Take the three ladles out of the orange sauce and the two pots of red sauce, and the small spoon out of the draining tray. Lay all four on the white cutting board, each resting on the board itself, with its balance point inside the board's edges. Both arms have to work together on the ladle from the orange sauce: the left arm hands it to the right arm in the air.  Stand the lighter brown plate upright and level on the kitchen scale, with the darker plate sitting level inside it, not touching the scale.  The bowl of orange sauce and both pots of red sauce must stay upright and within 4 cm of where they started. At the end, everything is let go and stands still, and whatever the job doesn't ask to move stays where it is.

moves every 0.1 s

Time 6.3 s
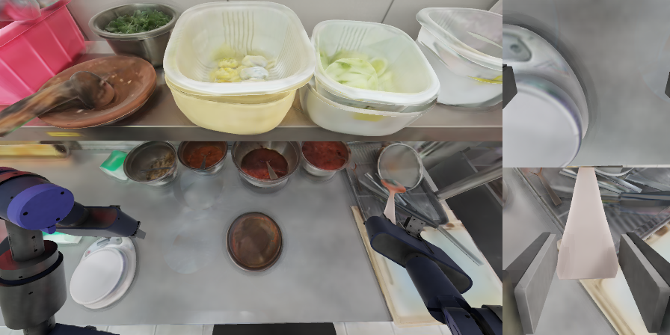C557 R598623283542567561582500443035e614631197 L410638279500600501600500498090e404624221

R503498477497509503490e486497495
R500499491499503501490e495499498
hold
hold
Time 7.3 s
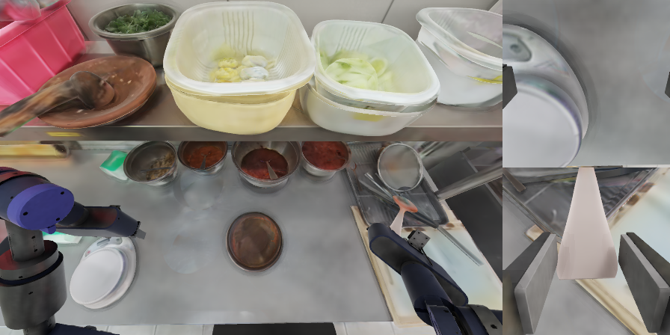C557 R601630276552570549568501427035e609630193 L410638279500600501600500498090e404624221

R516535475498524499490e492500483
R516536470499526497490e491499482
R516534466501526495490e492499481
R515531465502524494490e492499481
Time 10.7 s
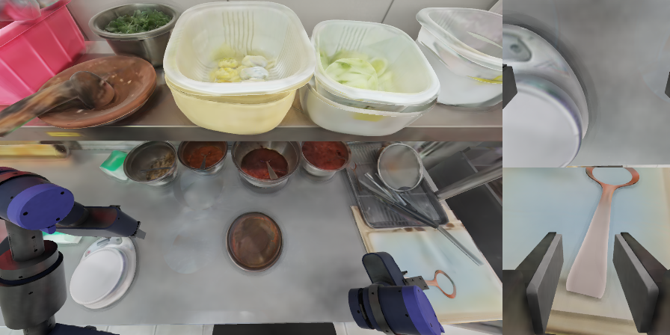C557 R612648250578562514519498402029e612632189 L410638279500600501600500498090e404624221

hold
hold
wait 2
R500501503499499500500e500500503
R501501513496496502500e502499508
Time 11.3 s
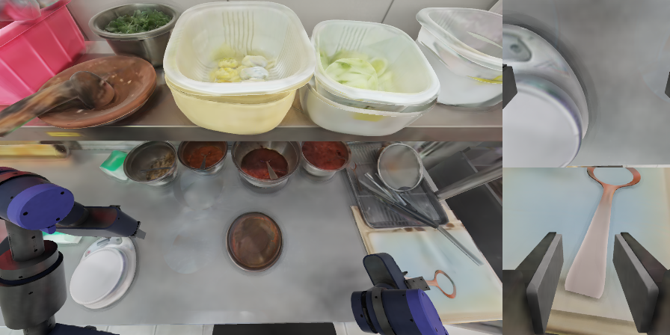C557 R612649251577562515522497402029e613632189 L410638279500600501600500498090e404624221

R501501524492491504500e504499515
R501500534490486505500e507498521
R501499541490483506500e508498525
R500496546490481506500e509496527
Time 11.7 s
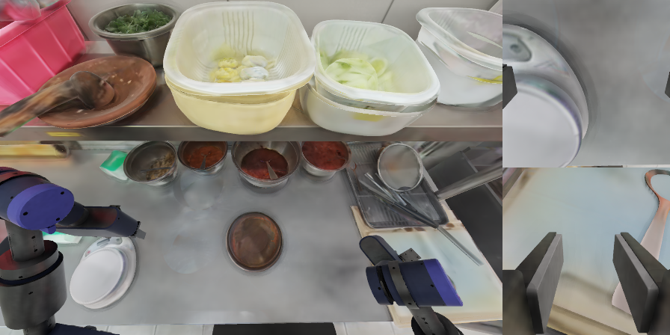C557 R612649266567571521544484412029e616631198 L410638279500600501600500498090e404624221

R499492549491480506500e509495529
R499489548492480506500e509494529
R499487544494480506500e509494526
R498487537496483505500e508494521
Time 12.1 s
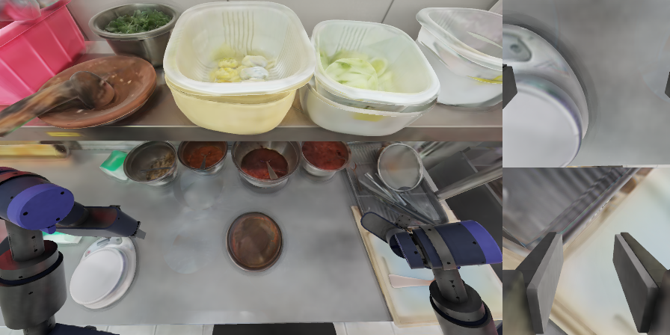C557 R611645286553579530570479432029e619629209 L410638279500600501600500498090e404624221

R498489528498487503500e506495517
R499492517499493501500e504497510
R500497506e501499504
hold
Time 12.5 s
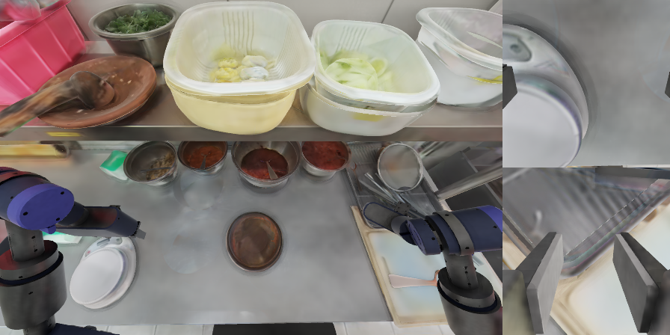C557 R611642292548581534576480439029e621628214 L410638279500600501600500498090e404624221

hold
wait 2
R500502505500497501500e503501500
R500507520499491502500e510501502
R501514536499484503500e517500506
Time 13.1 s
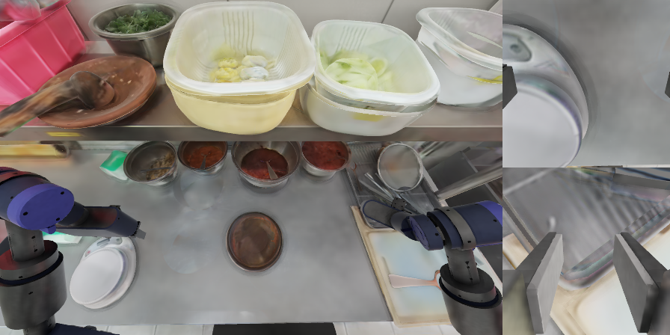C557 R610644298543582538583481447029e624628215 L410638279500600501600500498090e404624221

R500518548500480504500e524500508
R499517555501477506500e527498510
R499513556502477508500e529497510
R499506554505480509500e529497509
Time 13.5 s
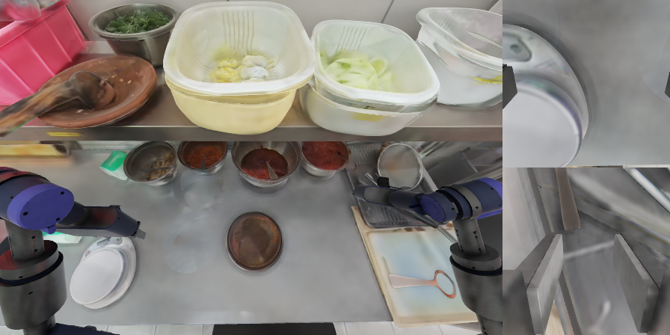C557 R609650322519584551597491478029e635627218 L410638279500600501600500498090e404624221

R500501547506484508500e526497507
R500497536506488507500e521497505
R501496521504493504500e513498502
R502498507502498501500e505499501
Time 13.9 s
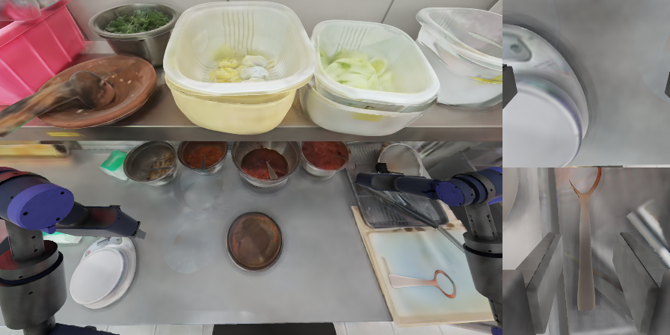C557 R609650335504581558600500493029e642626220 L410638279500600501600500498090e404624221

hold
hold
hold
hold
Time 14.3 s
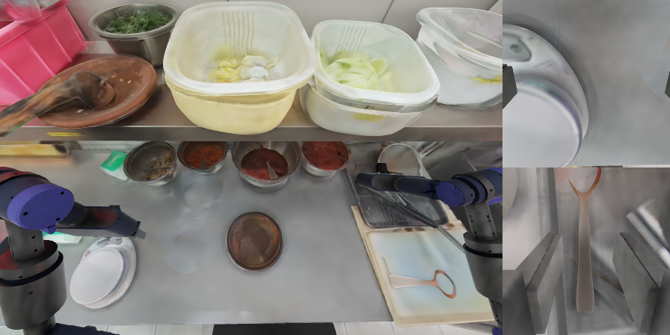C557 R610650335504581558600500493029e643626220 L410638279500600501600500498090e404624221

R500501506500500500489
R500502511500499501489
R500502507
R500501506
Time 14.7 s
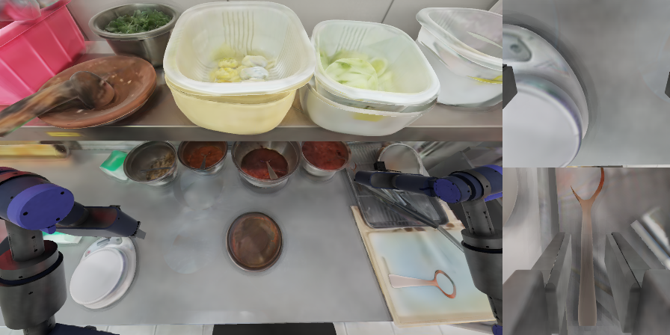C557 R609651337503581558600501494019e643625222 L410638279500600501600500498090e404624221

R501502508
R501501508
R500501508
R500502507
